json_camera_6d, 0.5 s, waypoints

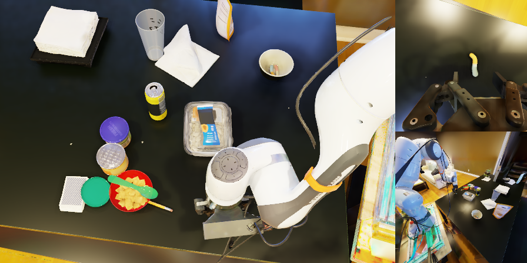R 63 219 967, 1 46 89, -99 11 -4, 64. Camera 1011, 1 -46 -89
{"arm": {"position": [0.063, 0.219, 0.967], "rotation": [0.115, 0.884, -0.454, -0.993, 0.107, -0.043], "gripper": 0.064}}

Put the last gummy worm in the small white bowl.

{"arm": {"position": [0.061, 0.241, 0.996], "rotation": [0.113, 0.882, -0.457, -0.994, 0.100, -0.052], "gripper": 0.064}}
